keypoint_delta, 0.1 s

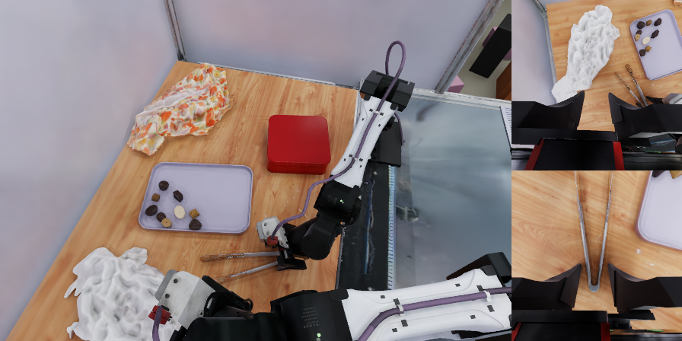R 47 793 267, -74 66 -15, -20 -1 98, 55. L -91 584 85, -70 65 30, 39 0 92, 49. Camera 817, -1 83 55, 100 1 0

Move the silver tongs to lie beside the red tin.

R495500498499496494497497503 L500500500502500504498500496
